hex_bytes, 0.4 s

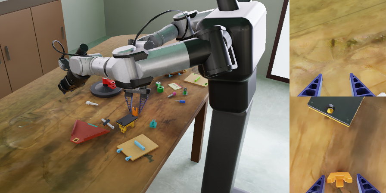R -43 765 1145, -10 86 -50, -98 0 19, 41. L -354 699 1210, -48 70 53, 75 0 67, 37. Camera 788, 0 51 86, 100 0 0

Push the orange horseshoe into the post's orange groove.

7F8804839800800800A86800800800800800800A4F
